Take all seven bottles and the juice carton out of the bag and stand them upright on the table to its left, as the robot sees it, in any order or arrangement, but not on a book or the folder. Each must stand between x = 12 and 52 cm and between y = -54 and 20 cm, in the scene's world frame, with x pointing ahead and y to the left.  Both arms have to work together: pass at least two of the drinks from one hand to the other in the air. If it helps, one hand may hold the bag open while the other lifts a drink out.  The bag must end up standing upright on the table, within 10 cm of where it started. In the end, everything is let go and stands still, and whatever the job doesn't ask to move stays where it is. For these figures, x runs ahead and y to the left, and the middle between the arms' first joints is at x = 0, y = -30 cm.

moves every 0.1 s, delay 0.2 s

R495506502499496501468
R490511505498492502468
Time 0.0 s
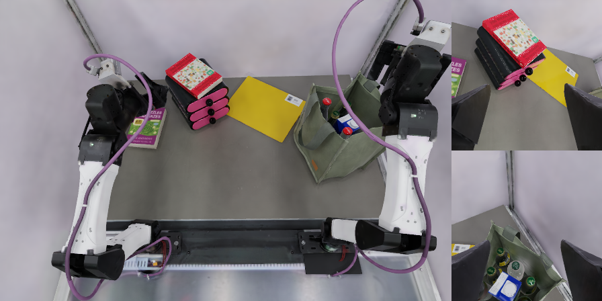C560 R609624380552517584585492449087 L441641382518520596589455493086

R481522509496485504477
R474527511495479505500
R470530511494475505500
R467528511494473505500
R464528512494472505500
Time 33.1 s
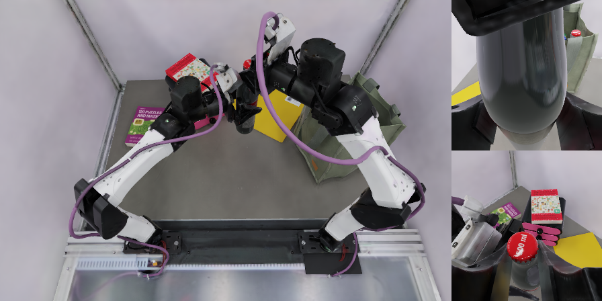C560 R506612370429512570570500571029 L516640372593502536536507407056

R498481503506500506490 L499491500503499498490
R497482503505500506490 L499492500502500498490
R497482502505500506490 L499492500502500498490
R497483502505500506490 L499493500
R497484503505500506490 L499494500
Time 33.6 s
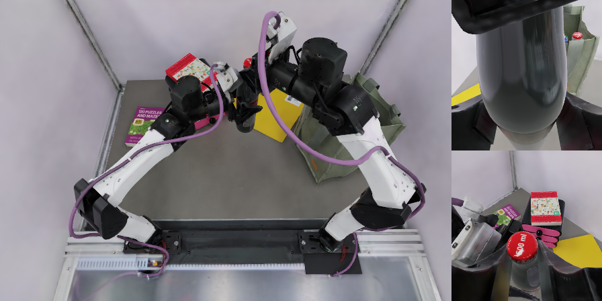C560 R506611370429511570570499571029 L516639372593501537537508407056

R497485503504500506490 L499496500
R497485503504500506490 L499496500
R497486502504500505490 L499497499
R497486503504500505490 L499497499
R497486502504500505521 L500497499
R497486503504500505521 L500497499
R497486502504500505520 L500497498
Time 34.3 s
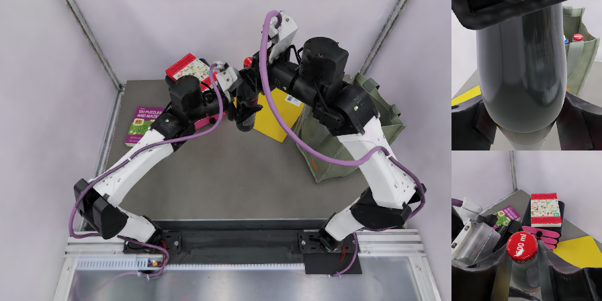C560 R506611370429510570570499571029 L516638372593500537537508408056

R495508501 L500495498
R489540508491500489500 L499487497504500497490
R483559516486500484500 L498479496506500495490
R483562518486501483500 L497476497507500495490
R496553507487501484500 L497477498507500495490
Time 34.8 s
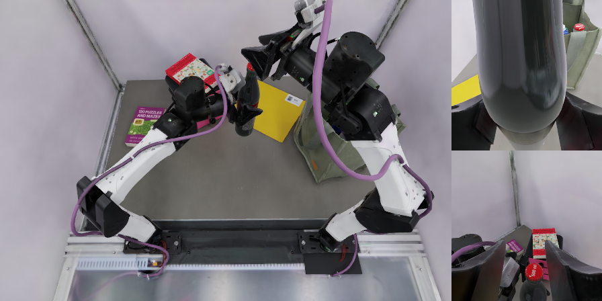C560 R509591367430485569570502571049 L517644373593506537537505407056

R512536491489501486500 L497478497506500495490
R533523480491503488500 L497479497506500495490
R547518475492504490500 L497479497506500495490
R550518475492504490500 L497480497506500495490
R553526481490505489500 L496487498505500496490
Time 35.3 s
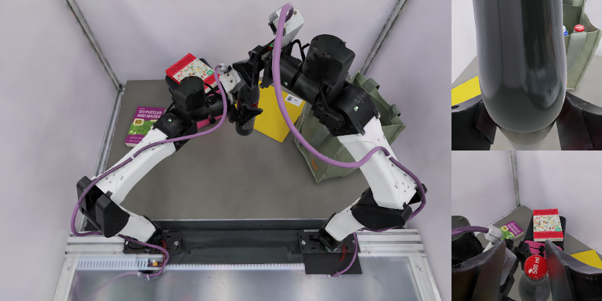C560 R506604369428500570570502572049 L517643373593505537537505407056

R550533489489505488500 L495496501504499497490
R548543494486505486500 L495508504503499499490
R535539494488503487500 L498514505
R534537492488502488506 L490526510499496501490
R536537491488501489506 L482532513499493502490
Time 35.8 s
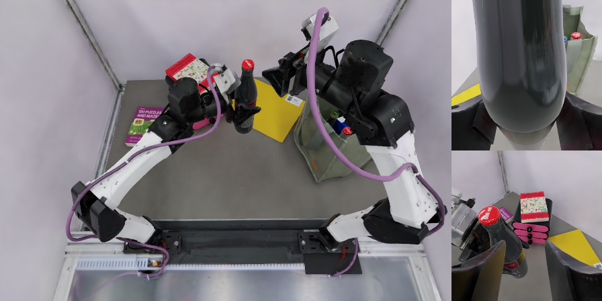C560 R523608367434509575575502566049 L515639371593500537537508408056

R546540492487503488500 L474537514499491502490
R536532489490502491500 L480525512500493501490
R532531487489500491500 L477520513501491500490
R531533487489500491500 L474517514503490498490
R539537490488501490500 L466522514503487498490
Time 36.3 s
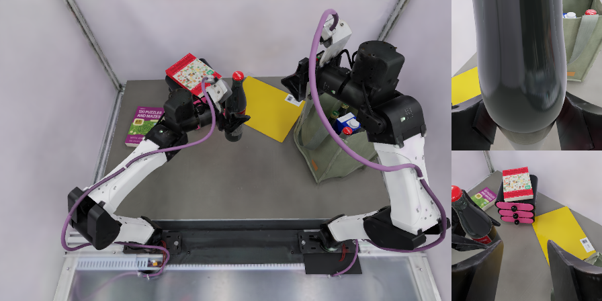C560 R535617369440521577579501561054 L508651373590506544544505410056

R533533490489501492500 L472519513502489498490
R530533487488500492500 L472519515501488498490
R530532486488500493500 L472519516501488498490
R536537488487501492500 L465523516501486498490
R529533487488501493500 L471520515500488498490
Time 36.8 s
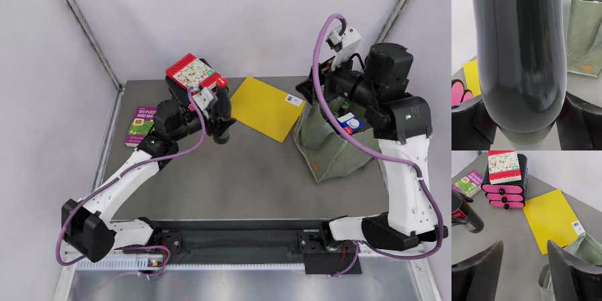C560 R547625371445531577581500558054 L496658375583505555555506416056

R526534485488500493500 L470520515500488498490
R526534485487500494500 L470520516500488497490
R533538487486501493500 L464523515500486497490
R528532487487501495500 L471520513500489498490
R524535487487500495500 L470520514500488498490
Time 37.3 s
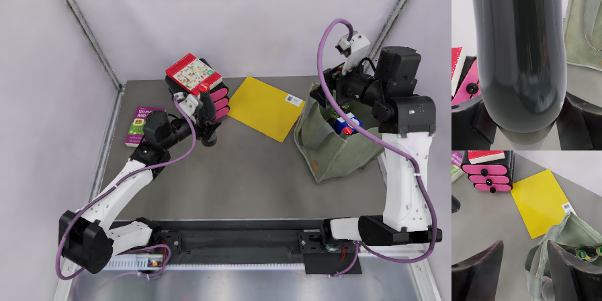C560 R559634373451541577584499554054 L483665378574505567567505425056

R522540488485500495500 L470519515501488497490
R528545489484502495500 L464523515501486497490
R522537488486501496500 L471520513500488498490
R520537488486501496500 L469520514500488498490
R519537487486501497500 L469520514500488497490
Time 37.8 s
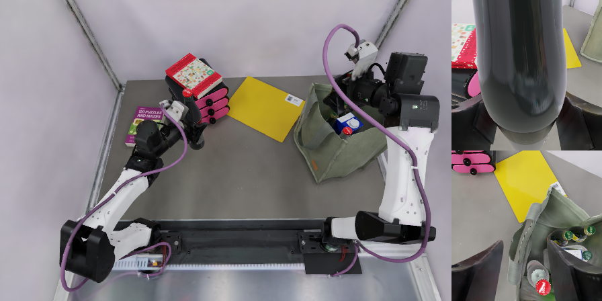C560 R570644375459551576587498549054 L470673381563505578577504437056

R523542487485502496500 L463523514501487497490
R519537487486502497500 L470521512500489497490
R513533486487501498500 L470522511500489498490
R510528485488501498500 L470522511501489497490
R512528485488502498500 L464525513501487497490
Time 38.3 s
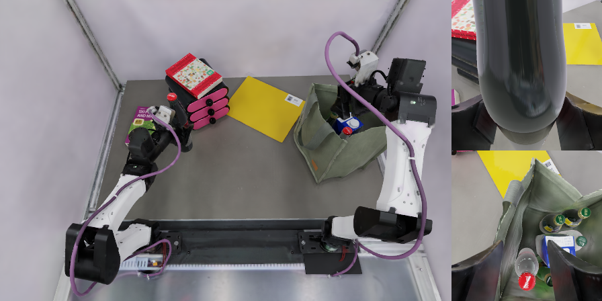C560 R578654376464559572589498546054 L457680385550505587587502450056

R511524485489502498500 L470522511500489498490
R508518485491502499500 L472525512500490498490
R505513485492502499500 L475528512501491497490
R504510485493502499500 L475531512501491497490
R504508485494501499500 L476533510500492497490
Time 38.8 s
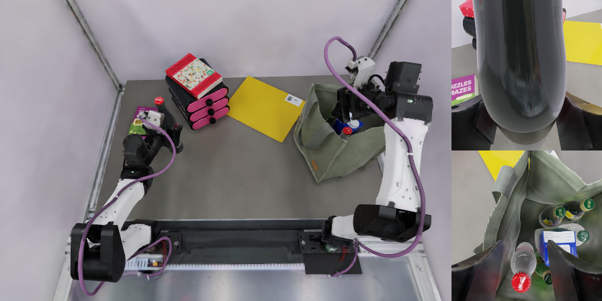C560 R580660376465564569589499546054 L446685387537503593593501463056

R503508485494501500500 L482525508500494498490
R502508485494501500500 L488518507502496498490
R500507486494501500500 L492515506504497498490
R499504488495500500500 L494516505503497498490
R498501492 L494519504502497498490
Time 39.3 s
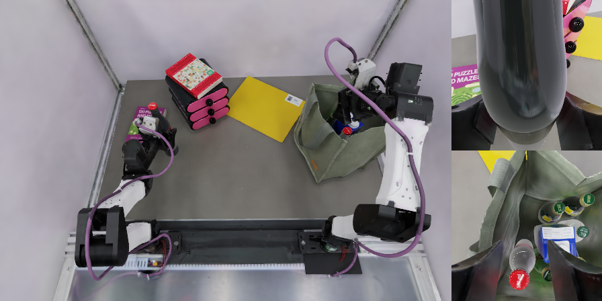C560 R582662375467566568590500544054 L439693389530503595595500470056

R499499495 L493519503500497498490
R499496498 L492518503501497498490
R500495501 L491518503501497498490
R500495502 L493517502501497498490
R500496503 L495515501
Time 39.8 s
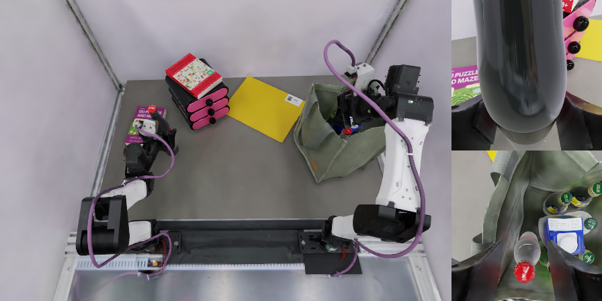C560 R581664372466569564590502544054 L437696390529499596596500471056

R500496503 L497512500
R500496503 L497510500
R500497502 L497512500
R500499502 L497514500497498499490
L497513500497499499490
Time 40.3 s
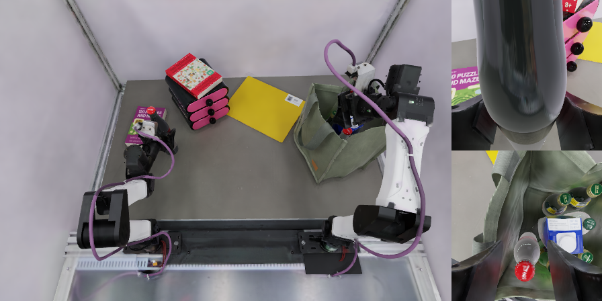C560 R581663372467568565590502544054 L437697390528497596596500472056

L497507500
L498500501
L499495501
L501494501503500500490
L501493501503500500490
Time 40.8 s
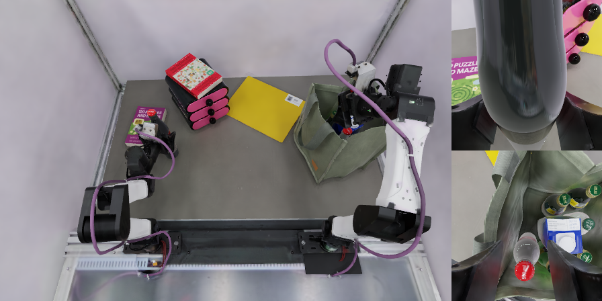C560 R581662372467568565590501544054 L436702390527501596596498474056

L501493501503500500490
L501493501503500500490
L501493501503500500490
L501493501503500501490
R499510502 L500498501
R498519502 L500502501501500501490
R498531500 L500506501500500501490
R498534499 L500507500500500502490
R499523499 L500503500
R502516497504501500500
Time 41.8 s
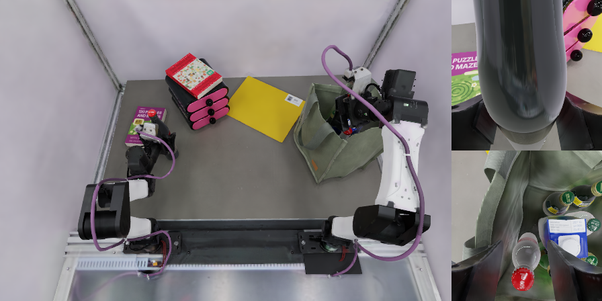C560 R581671372466570563590503544054 L435704390526504597597497474056

R504512494504501500500
R505513490
R504510490
R503508491
R501507492
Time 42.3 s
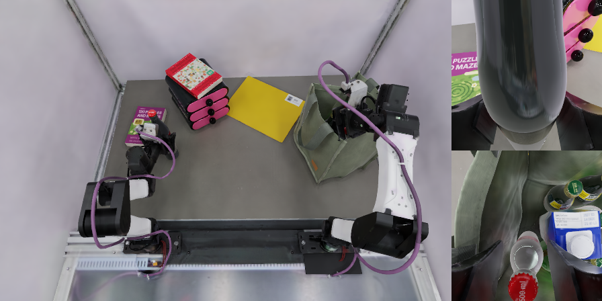C560 R583677370468569565591502542054 L435704390526503597597497474056

R501507491
R500506490
R500507490
R499507489
R499507491
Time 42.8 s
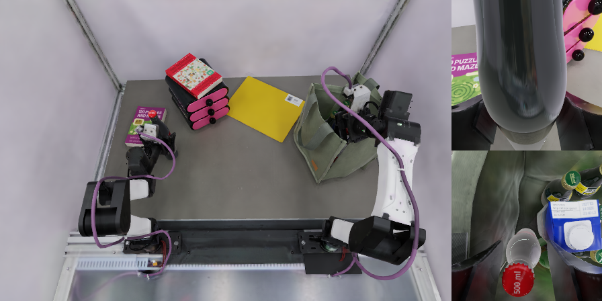C560 R584679368469568566591501542054 L435704390526502597597499474056

R497505493
R497504495
R496505495
R496505495
R496504495
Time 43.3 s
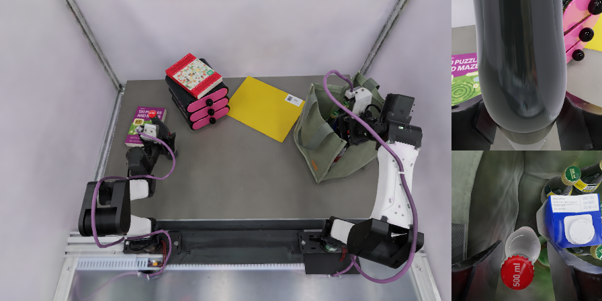C560 R585679367469568567591500543054 L435704390526502597597499474056

R497504496
R497502497
R498502497
R498502498
R499501498
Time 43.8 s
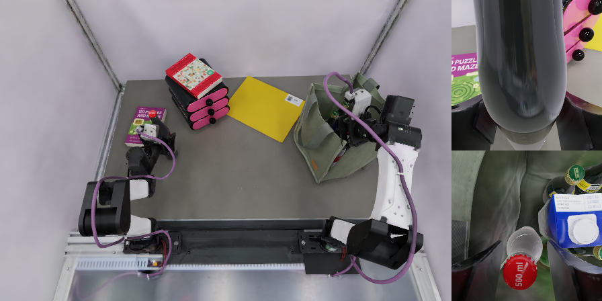C560 R585680366467567566590501544054 L435704390526502597597499474056

R499502498
R500501498
R500501499
R500501499
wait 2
R500501499499500500460 L500500500500500500524
R500501499499500500460 L500500500500500500524
R500500500500500500460 L500500500500500500523
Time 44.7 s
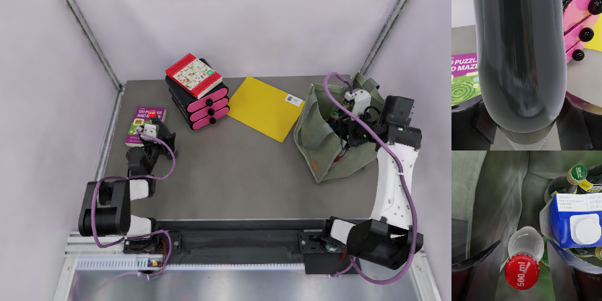C560 R584680366466567566590502544043 L435704390526502597597499474056

R500500500500500499468 L501514498493500499500
R500500500500500499468 L500525498489500499500
R500500500500500499468 L501527498488501499500
L501527498488501499500
R499493501499498499490 L499520491488501499500
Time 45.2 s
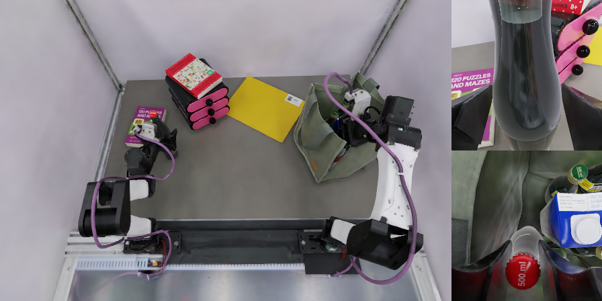C560 R584680366466567566590502544033 L435698390525492596597502475079

R499486501499497499490 L497512485489501499500
R501469499501496500490 L493497472491501499500
R502453498504496501490 L491488462492502500500
R503431497511496503490 L492489455490504499500
R504409499520497504490 L496497452486507499500
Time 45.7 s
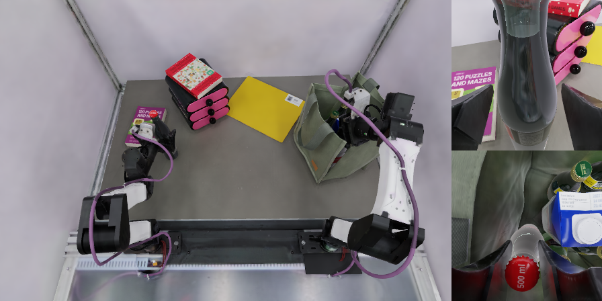C560 R584680364464572559589507546032 L433689385524490597597503476079

R500419504523496503490 L502519467481507498500
R496416505526495505490 L512518474479511498500
R492415506528495508490 L522507478481514497500
R492425507525495507490 L518509483483512497500
R492412509531496507471 L526496482487514498500
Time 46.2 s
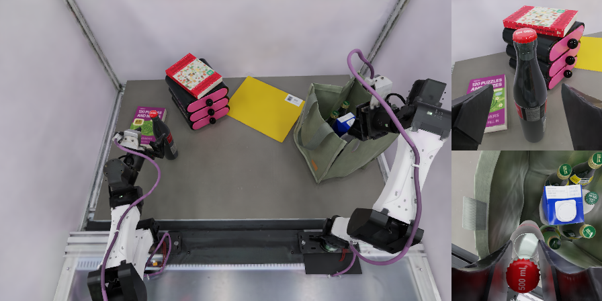C560 R589662360464568564590508542031 L432678373530492595595504471079

R487424511530493504471 L520506489488511498500
R487415509532494507471 L528499490487514498500
R487408509533495509490 L538493490488517498506
R487419509530495508490 L532496491490514499506
R486409508533494507490 L536491492491515499505
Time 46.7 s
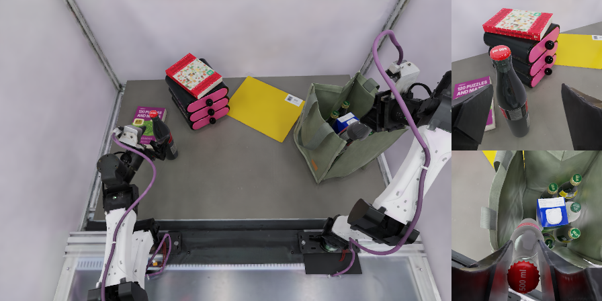C560 R591647360465558574592507539030 L439670368540494591592504460080

R483428506528492504490 L521507496489509499500
R484414508532494505490 L530499497489513500500
R483428507529493503490 L522504498490510500500
R482413508533494504490 L531495497491513500500
R483422507532492501490 L522502498492509500500
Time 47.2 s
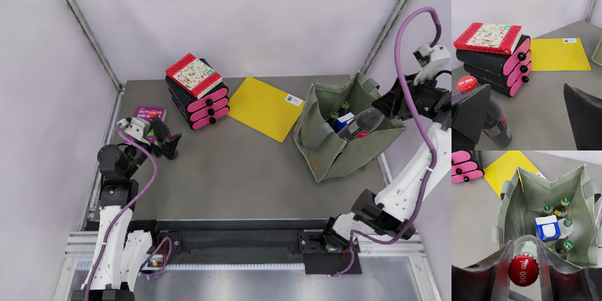C560 R592630361466543584594511532029 L452660366556495583583503444085

R485429507530492498490 L516506498492507501500
R483419509533493497490 L522501498492509501500
R482426506531493495490 L517504498492508501500
R479408508536495496490 L531492498493513501500
R478416504534494493490 L521500498493509501500
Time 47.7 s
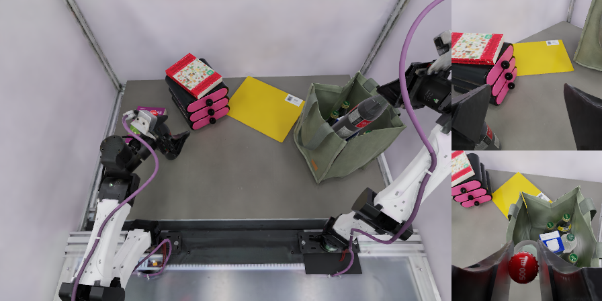C560 R592621364467532589594517529028 L459655365564496577577502436085

R477424499531493492490 L515505499493507501500
R477418498533494491490 L523501496493510502500
R479426495530495490490 L519505497492509502500
R479431494529494489490 L516503497493508502500
R479421495532495490490 L523500497493511502500
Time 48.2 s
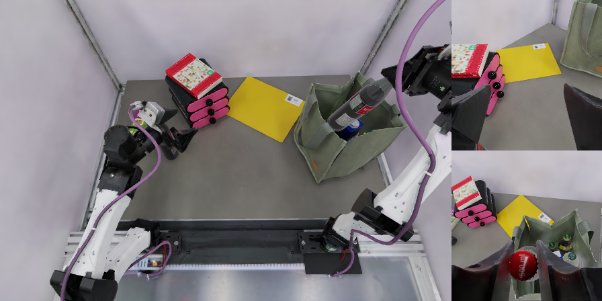C560 R592612368467519593594519529028 L467650365571496570570502429085

R482425493531496489490 L520506497492509502500
R482429492530496488490 L516505497493508502500
R480429490530495488490 L520503495493510502500
R478429489530494489490 L527497493494514503500
R478432488528494489490 L526495493495513502500
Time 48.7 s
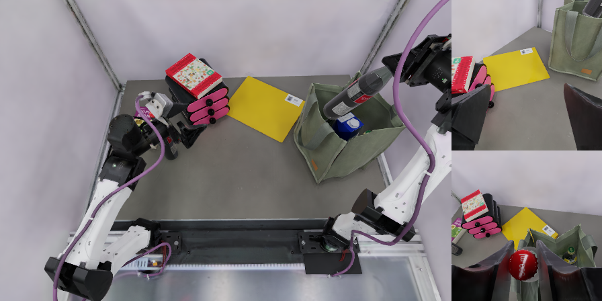C560 R590606371466511593593520531028 L473646365577497563564501423085

R477433488528494488490 L524497493495512502500
R467434487528492488490 L526502494493513503500
R468436486528492488490 L521502493493511503500
R460434486529491489490 L528494491495514503500
R467436485528494490490 L522500492494512503500
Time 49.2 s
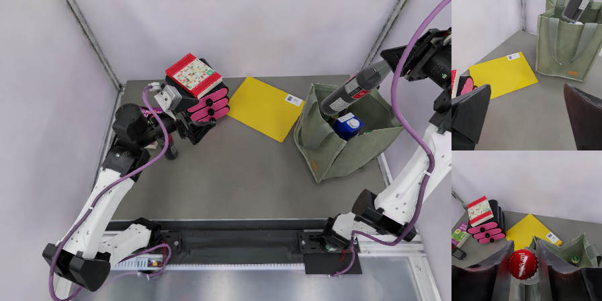C560 R586602372462507592591520536028 L482640364585497553553501415085

R459437484529494489490 L522502493494512503500
R467439482528497490490 L514509495493508504500
R462438481529497491490 L513510495493508504500
R459438479529497492490 L514507494494508504500
R468438478529500493490 L512508495494507504500
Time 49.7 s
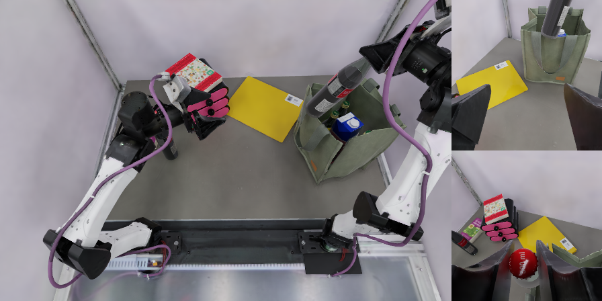C560 R573601374451505587586520548027 L490634362590497543543501410085

R464439476528499494490 L508512496494506504500
R464440476528500496490 L504515497494504504500
R460439477530500496490 L503515498494503503500
R471434477531500498490 L503515498494503503500
R490430478532503500490 L503515499494503503500
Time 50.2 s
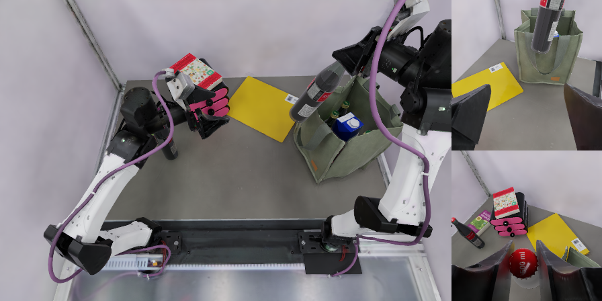C560 R559604374445510583583517553027 L492633361592497540540501408085

R507427481532506502490 L502514499495502503500
R512424484534507502490 L502511500496502503500
R509422482535505503490 L500507499498501502500
R506420480535503504490 L500503499
R504421481534502504490
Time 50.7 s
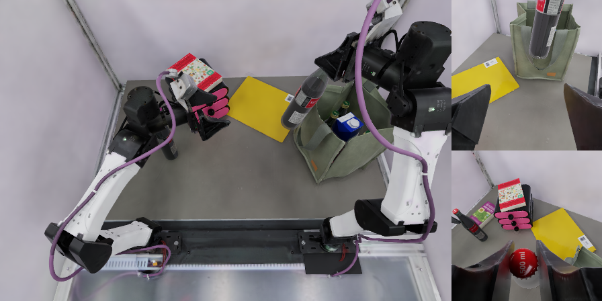C560 R552607373444515581583515554027 L493637361593502537537497407085

R503425484533501504490 L499498501
R500432492530500503490 L499498501
R485449503525498502490 L499498500
R469464512519496501490 L500498500
R456475518516494500490 L500498500
